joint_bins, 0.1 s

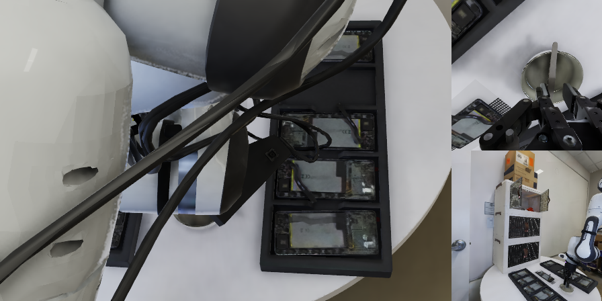R joints -32 41 17 -141 -23 182 -49, 447 -26 46, 10 17 -98, -79 61 3, 26. Camera 0 -207 864, 53 14 -83, 8 -99 -12

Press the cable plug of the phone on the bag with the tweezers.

128 130 127 129 128 129 128 75
